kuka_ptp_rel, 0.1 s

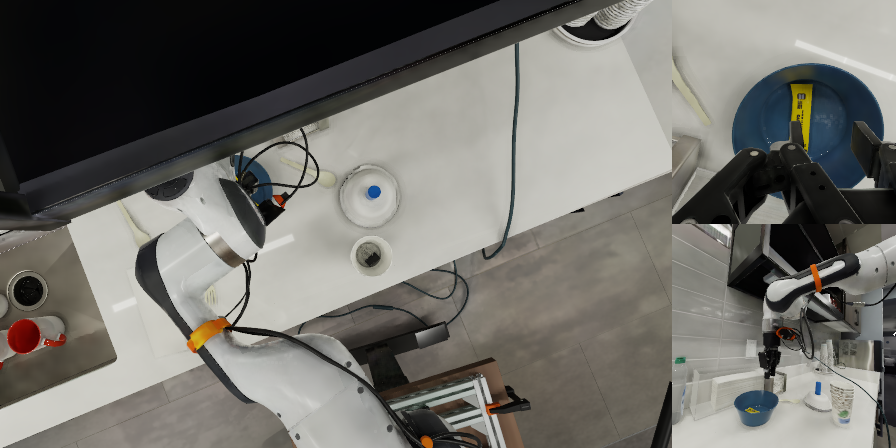R joints 9 30 11 -77 -6 106 -4, 676 202 176, -1 0 -100, -42 91 0, 40. Camera 547 25 1013, 4 -1 -100, -28 -96 0

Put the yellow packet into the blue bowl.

GRIP(40.0)
